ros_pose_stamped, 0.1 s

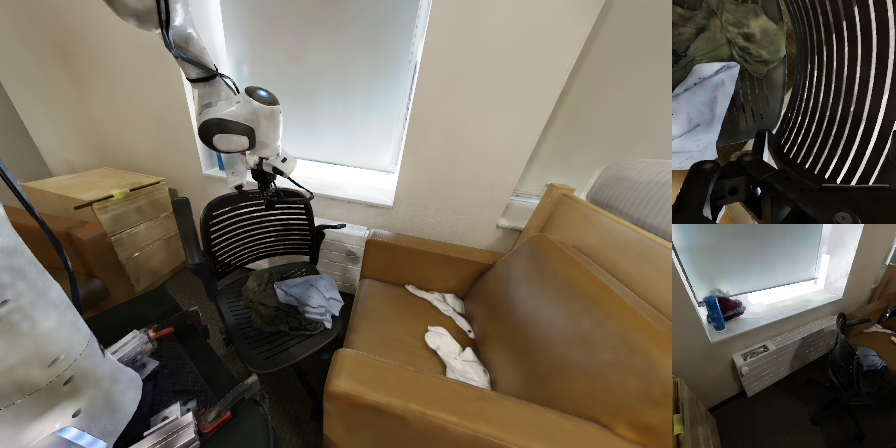R 495 236 152, 22 41 -89, 34 82 46, 88. Camera 98 -358 458, 70 52 -48, 62 -78 7
pose: {position: {x: 0.4949, y: 0.2362, z: 0.1523}, orientation: {x: 0.193, y: 0.952, z: 0.227, w: 0.068}}
gripper: {position: 0.0882}

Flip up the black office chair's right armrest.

pose: {position: {x: 0.5171, y: 0.2103, z: 0.1379}, orientation: {x: 0.197, y: 0.942, z: 0.256, w: 0.086}}
